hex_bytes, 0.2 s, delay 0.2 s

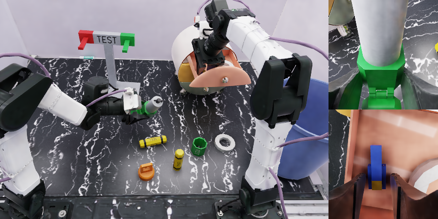R 169 507 689, -17 86 48, 94 0 34, 31. L -28 610 578, 95 19 23, 12 48 -87, 46. Camera 708, 4 72 69, 100 -6 0

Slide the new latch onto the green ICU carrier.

8008008007F97FD7F2FFF8037FD800800800800992
